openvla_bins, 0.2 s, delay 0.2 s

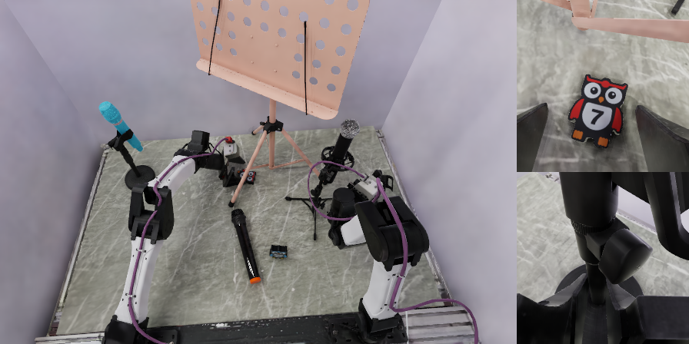R 355 65 975, 71 -51 48, 70 61 -39, 16. L -58 -3 1079, 94 12 33, 8 83 -55, 85. Camera 924, -2 -57 -82

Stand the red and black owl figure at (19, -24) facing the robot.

128 128 128 128 128 128 0 128 127 128 128 128 128 253
